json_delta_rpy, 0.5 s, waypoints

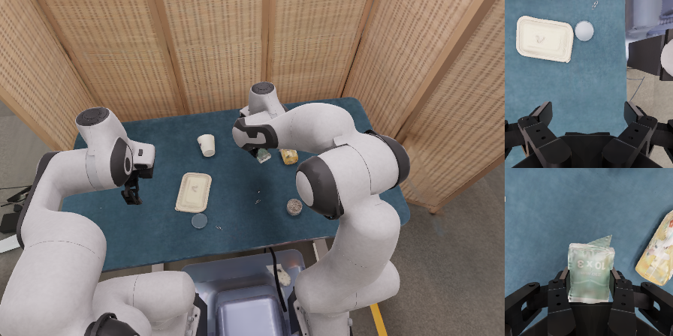R 540 -85 160, 0 0 -100, 57 -82 0, 42. L 320 304 308, -1 0 -100, -100 0 1, 85. Camera -136 -11 1129, 53 -3 -85, -7 -100 0

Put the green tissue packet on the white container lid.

{"right": {"position": {"x": -26.9, "y": 188.3, "z": -30.6}, "rotation": {"roll": 0.1, "pitch": 0.0, "yaw": 26.9}, "grip": 0.03}, "left": {"position": {"x": 0.2, "y": -0.1, "z": -0.2}}}
